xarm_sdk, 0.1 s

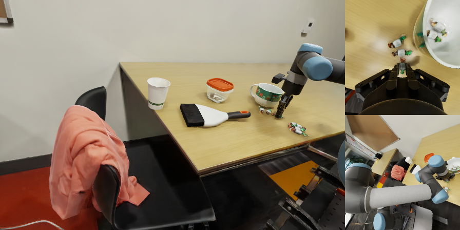R 457 -412 23, 0 -1 -100, 17 -99 0, 18. Camera 191 536 421, 60 -61 -51, -63 -76 16
arm.set_servo_cartesian([457.2, -411.9, 23.3, 179.7, 0.2, 9.6])
arm.set_gripper_position(181)

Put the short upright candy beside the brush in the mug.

arm.set_servo_cartesian([457.4, -412.1, 25.7, 180.1, 0.1, 9.4])
arm.set_gripper_position(0)
